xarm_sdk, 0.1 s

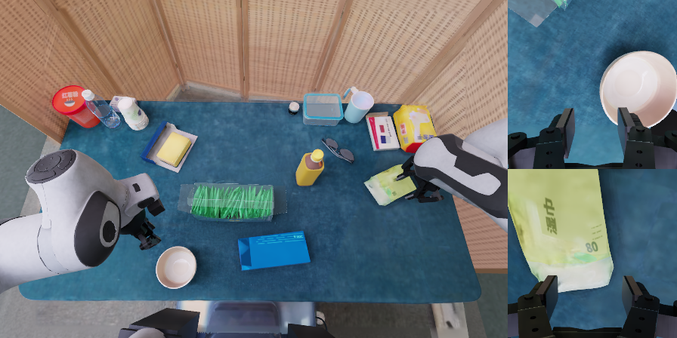R 534 -448 114, -3 12 -99, -93 -36 -2, 50. L 310 252 177, -16 -13 -98, -74 -64 20, 34. Camera 252 -10 841, 37 3 -93, 11 -99 1
right.set_servo_cartesian([534.2, -448.2, 114.2, -179.0, 7.0, -68.6])
right.set_gripper_position(499)
left.set_servo_cartesian([310.4, 251.8, 177.1, 168.3, 0.3, -49.0])
left.set_gripper_position(340)

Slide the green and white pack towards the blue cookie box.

right.set_servo_cartesian([565.3, -485.4, 108.3, -180.3, 7.8, -67.3])
right.set_gripper_position(502)
left.set_servo_cartesian([310.5, 251.7, 177.3, 168.3, 0.3, -49.0])
left.set_gripper_position(337)
